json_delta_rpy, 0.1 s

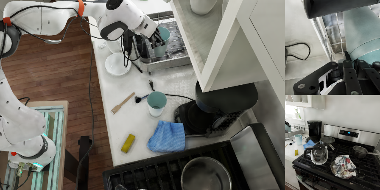R 610 408 197, 57 8 -81, 1 99 10, 6. Camera 473 -337 1136, 3 45 -89, 100 -6 0

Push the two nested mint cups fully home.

{"arm": {"position": {"x": -0.1, "y": -0.2, "z": 0.4}, "grip": 0.00}}
